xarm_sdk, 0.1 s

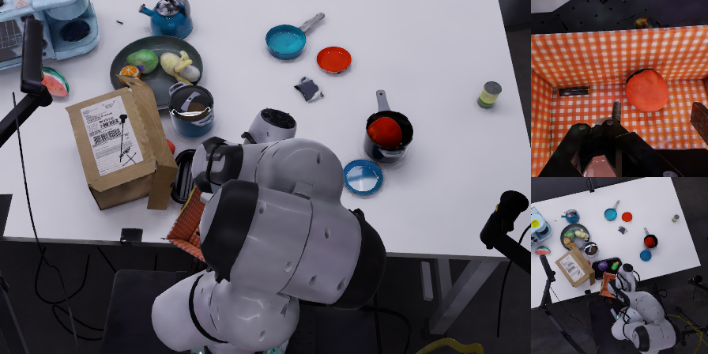R 233 31 81, -24 29 -93, 48 86 15, 69. Camera -352 -80 1293, 52 3 -86, 5 -100 0
arm.set_servo_cartesian([233.3, 31.2, 80.6, 171.0, -20.5, 154.0])
arm.set_gripper_position(668)

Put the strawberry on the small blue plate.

arm.set_servo_cartesian([223.4, 39.0, 49.2, 171.3, -20.3, 154.3])
arm.set_gripper_position(660)
